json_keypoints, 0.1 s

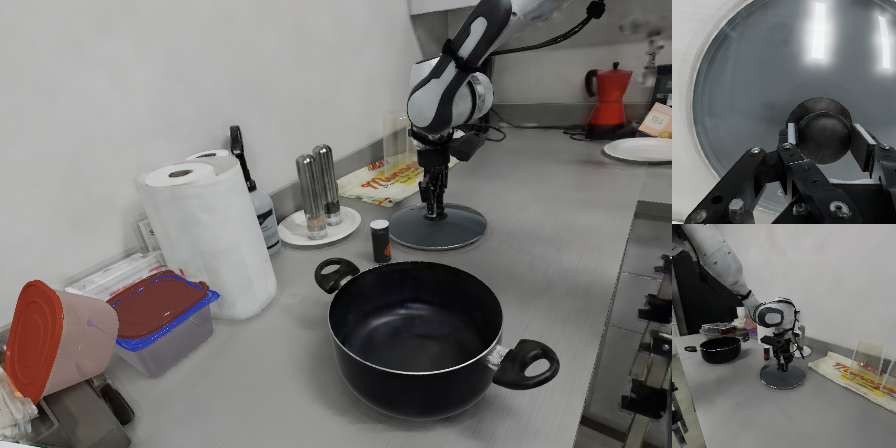R 647 -203 53, -3 1 -100, -9 100 1, 47. Camera 257 599 469, 60 -67 -44, -78 -61 -13
{"arm": {"points": [650.2, -204.3, 172.5, 650.1, -236.8, 52.2, 644.1, -169.7, 53.0]}}

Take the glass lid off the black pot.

{"arm": {"points": [650.2, -204.3, 172.5, 651.1, -248.0, 52.1, 643.2, -158.5, 53.1]}}
